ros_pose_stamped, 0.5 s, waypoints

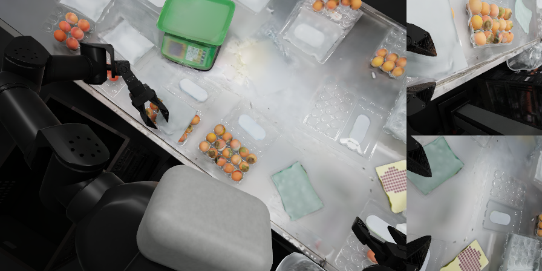R 377 -437 237, 52 24 -82, 40 -92 -1, 92. L 218 306 76, -22 -74 -63, -96 28 0, 43. Camera 146 31 1002, 15 12 -98, 63 -78 0
right_pose: {position: {x: 0.3775, y: -0.4371, z: 0.2374}, orientation: {x: -0.934, y: -0.191, z: -0.294, w: 0.067}}
right_gripper: {position: 0.0924}
left_pose: {position: {x: 0.2183, y: 0.3060, z: 0.0760}, orientation: {x: 0.542, y: -0.723, z: 0.256, w: 0.345}}
left_gripper: {position: 0.0428}

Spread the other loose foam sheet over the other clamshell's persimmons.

left_pose: {position: {x: 0.2207, y: 0.3055, z: 0.1107}, orientation: {x: 0.543, y: -0.721, z: 0.260, w: 0.343}}
left_gripper: {position: 0.0924}
